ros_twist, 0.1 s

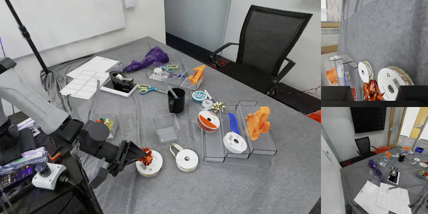R 394 -383 81, 58 -57 -58, -42 40 -81, 21. Camera 269 -727 623, 40 63 -67, 81 -58 -6

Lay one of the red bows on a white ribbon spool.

twist: {linear: {x: -0.005, y: 0.004, z: -0.010}, angular: {x: 0.00, y: 0.00, z: 0.00}}
gripper: {position: 0.016}
